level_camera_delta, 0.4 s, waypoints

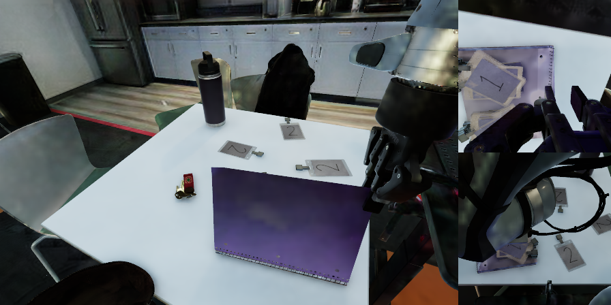R 188 265 216, -11 99 -9, -29 -12 -95, 23. Camera 467, -5 61 79, 100 7 0

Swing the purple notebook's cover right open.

R501500501499500497501
